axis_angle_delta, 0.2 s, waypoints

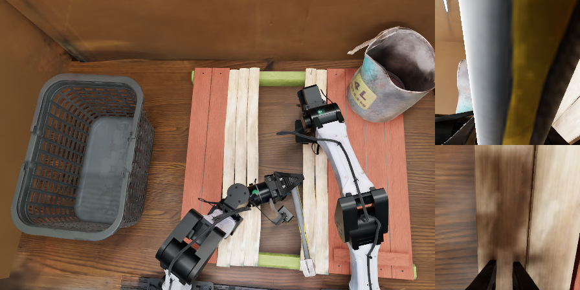R 471 -128 65, 10 0 -99, -2 -100 0, 12. L 323 -85 139, 35 -94 -3, -7 1 -100, 38. Camera 156 7 1128, 26 13 -96, 4 -99 -13

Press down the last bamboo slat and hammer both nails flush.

right position: 0.1 -0.3 -0.8; rotation: -0.72 0.66 -0.22 0.3; gripper: 1.2
left position: 0.0 0.6 -0.8; rotation: 0.03 0.90 0.43 3.3; gripper: 0.0
